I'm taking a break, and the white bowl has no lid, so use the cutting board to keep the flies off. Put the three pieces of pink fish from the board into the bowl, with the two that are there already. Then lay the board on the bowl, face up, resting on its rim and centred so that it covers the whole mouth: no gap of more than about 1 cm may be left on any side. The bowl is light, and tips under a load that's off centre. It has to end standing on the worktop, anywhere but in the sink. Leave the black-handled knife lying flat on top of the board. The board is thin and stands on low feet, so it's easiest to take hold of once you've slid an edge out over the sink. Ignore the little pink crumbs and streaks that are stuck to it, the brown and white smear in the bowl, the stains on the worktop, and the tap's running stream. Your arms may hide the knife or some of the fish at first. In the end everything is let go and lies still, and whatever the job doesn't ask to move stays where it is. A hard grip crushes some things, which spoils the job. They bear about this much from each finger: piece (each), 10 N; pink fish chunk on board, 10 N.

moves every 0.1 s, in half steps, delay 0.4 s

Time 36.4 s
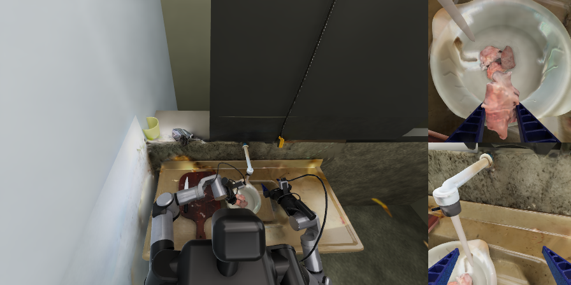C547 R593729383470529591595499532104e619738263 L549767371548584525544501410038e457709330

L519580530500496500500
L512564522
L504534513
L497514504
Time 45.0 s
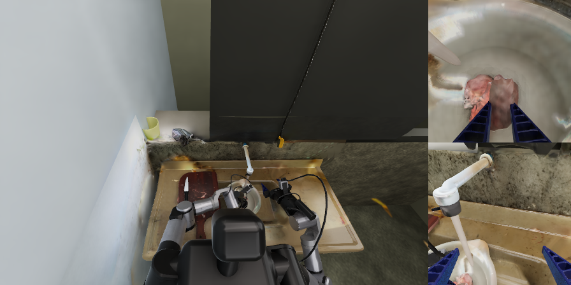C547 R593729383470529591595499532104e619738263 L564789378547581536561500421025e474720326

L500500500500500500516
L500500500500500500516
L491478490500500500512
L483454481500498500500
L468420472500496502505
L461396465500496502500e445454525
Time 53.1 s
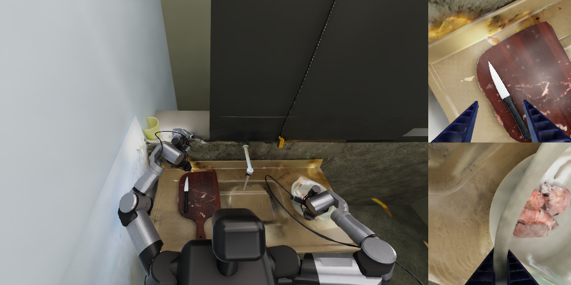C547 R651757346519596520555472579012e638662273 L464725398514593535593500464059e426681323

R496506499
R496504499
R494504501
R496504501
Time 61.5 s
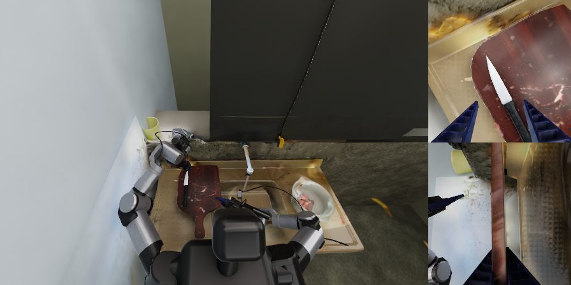C547 R512755367412498548498600500015e621713313 L464725398514593535593500464059e426681323

R500494500
R500496502
hold
hold
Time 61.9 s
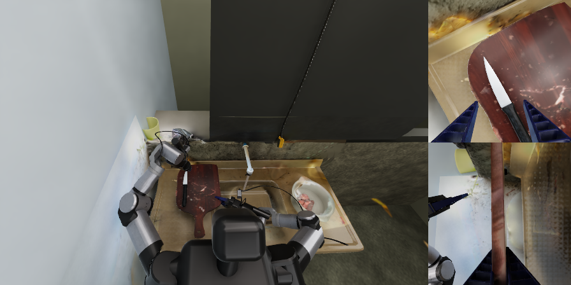C547 R511752367412496547497600501015e621713313 L464725398514593535593500464059e426681323

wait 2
R512500490500508500490
R523500482500516500490
R538506468498522502490
R543508461496528501490
R552504454496532501490
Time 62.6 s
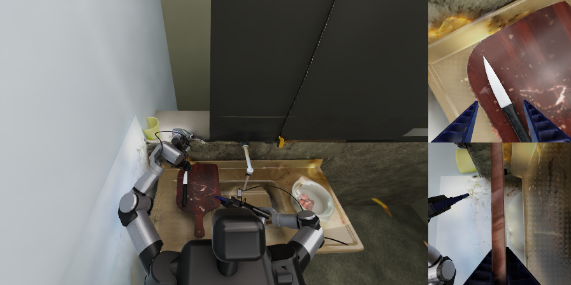C547 R512751367413495550496600503015e623713311 L464725398514593535593500464059e426681323

R555498451496534501490
R559498449496534501490
R562498446495534503490
R566494446498532502490e518508420
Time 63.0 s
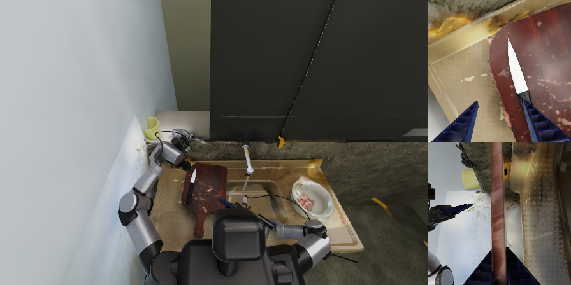C547 R521752361425496566497600503015e628717299 L464725398514593535593500464059e426681323

R568494445496530501490e517502422
R570490447498528502490
R570486449498524502490
R570488447498520500490
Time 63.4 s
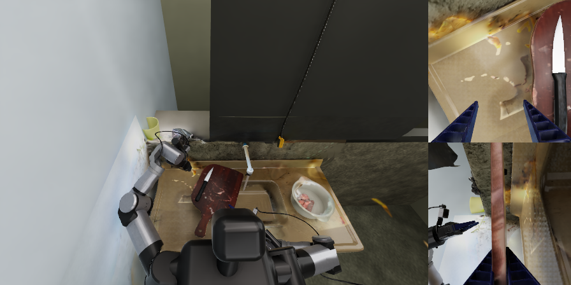C547 R536751352445496584497600503015e633718285 L464725398514593535593500464059e426681323

R572486447498518500490
R574484450498518500490
R573486452498516500490e514456452
R576488458498516500490e514452454
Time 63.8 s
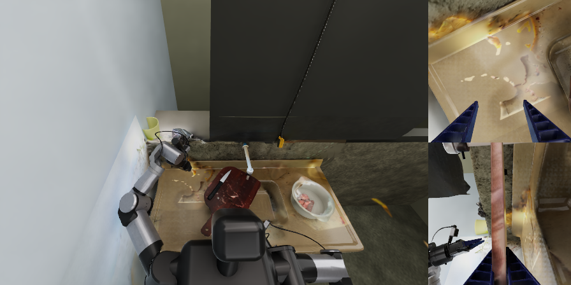C547 R552749343464496593497600503015e637715272 L464725398514593535593500464059e426681323

R581488467498516498490
R584486474500514500490
R581488477500512500490
R584492482498512498490e507446481
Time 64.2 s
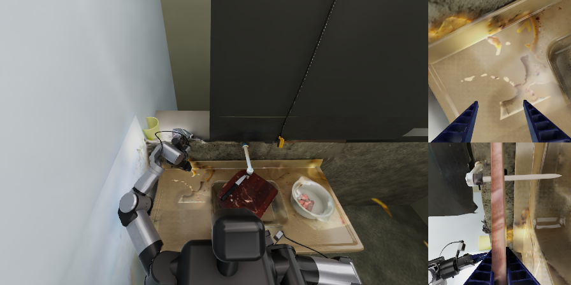C547 R570745334478497597497600503015e640706265 L464725398514593535593500464059e426681323

R588494487498512498490e505446481
R590494493501512496490
R592498497498512498490
R589498501498516498490
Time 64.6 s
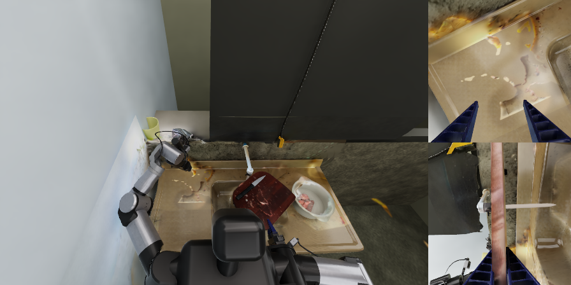C547 R588742331490497599496600503015e642695262 L464725398514593535593500464059e426681323

R589496503501520496490
R584494508500524498490
R581496510498526498490
R574496517500528500490
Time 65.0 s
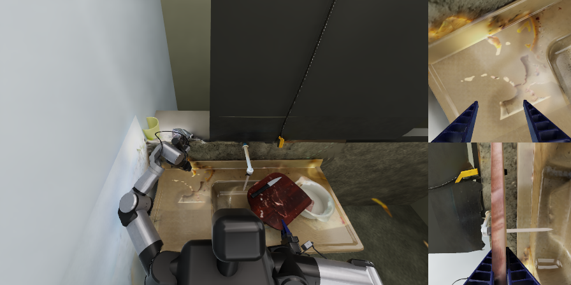C547 R608741331501497600497600503015e642686258 L464725398514593535593500464059e426681323

R571496522502532500490
R566496528502534500490e491522460
R561494533502534498490e486534449
R551496531500530500490
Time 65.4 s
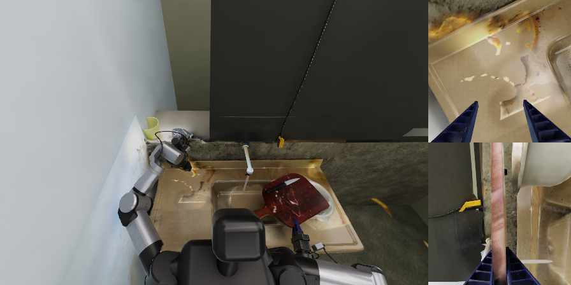C547 R625741333520498598499600503015e641684254 L464725398514593535593500464059e426681323

R543498532500526500490
R527498529500518500490e483544467
R521498522502512500490e479544458
R510498510
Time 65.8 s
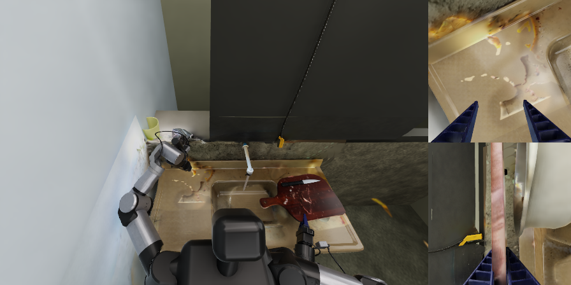C547 R640741339545497589500600503015e639690247 L464725398514593535593500464059e426681323

R501500506
R495502503
R495502503
R496502501
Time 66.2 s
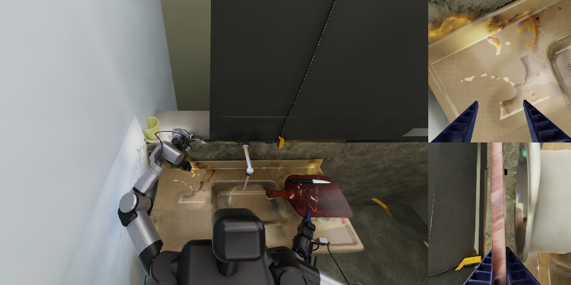C547 R645740343555496583500600504015e637696243 L464725398514593535593500464059e426681323

R496502501
R496502501
hold
hold
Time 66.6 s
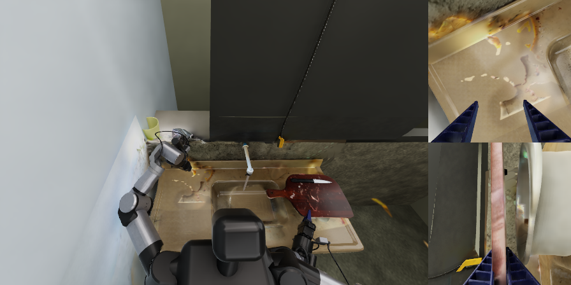C547 R645740343555496584500600504015e637697243 L464725398514593535593500464059e426681323

hold
hold
R498512500498500502490
R496520501
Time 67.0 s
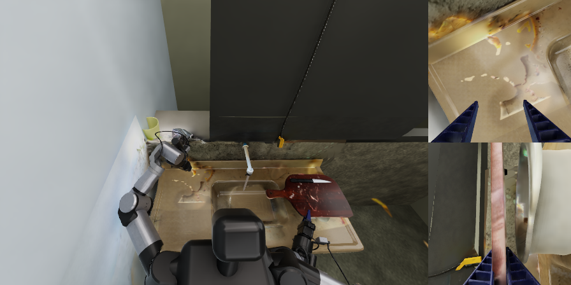C547 R645740343554496584501600504015e636697242 L464725398514593535593500464059e426681323

R496524499495502503490e481530470
R496520499495502505490e479524466
R500514498493502507490
R502512500491500507490
R500510498493500503490
R500506498e495502491
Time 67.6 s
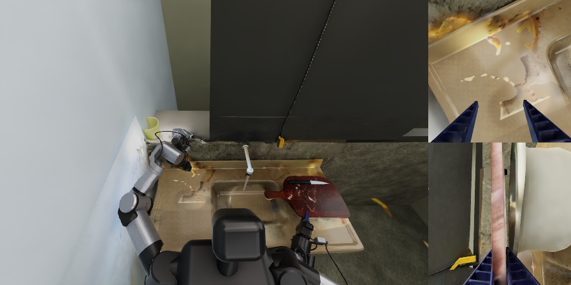C547 R644745343554500584498600501015e635700240 L464725398514593535593500464059e426681323

R500506498e493504491
R500504498
R500504498
R500504498
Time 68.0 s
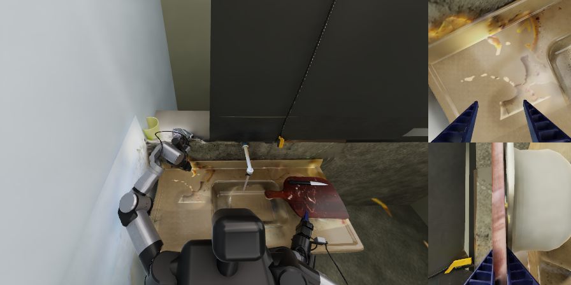C547 R644746344554504584497600497013e634699239 L464725398514593535593500464059e426681323

R500504498
hold
hold
hold
R500504500
R500508500
R500506500
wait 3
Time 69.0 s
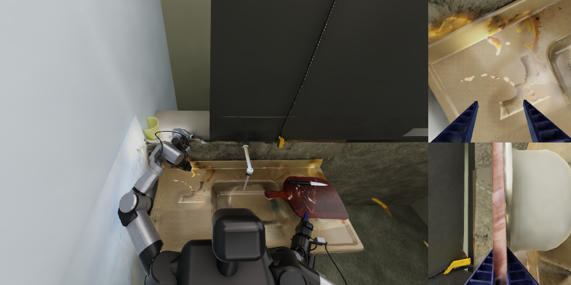C547 R644747343555505584496600497012e634700238 L464725398514593535593500464059e426681323

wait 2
R500502500500500500514
R500500500500500500509
R500500500500500502515
R500500498498500502509
R487500480498500502507
R474500461e477500459
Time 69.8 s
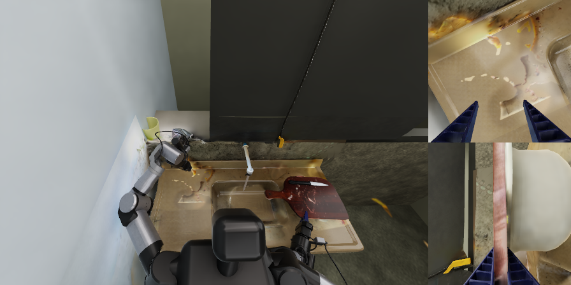C547 R644746344554504584497600498021e633701238 L464725398514593535593500464059e426681323

R467506446e465502445
R465506441
R462504439500500502507
R460502436500500502507
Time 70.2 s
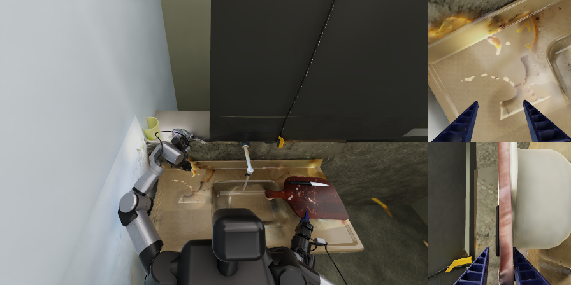C547 R641746340554504584496600498030e632699235 L464725398514593535593500464059e426681323

R467502446498500502512e461486453
R473498455498502502508e461486455
R488498476498502502505
R497502491
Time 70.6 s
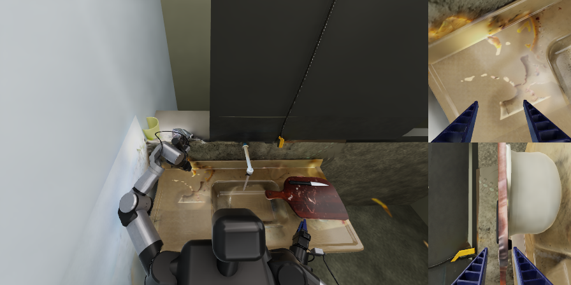C547 R634745328554503584497600498036e626698226 L464725398514593535593500464059e426681323

hold
hold
hold
hold
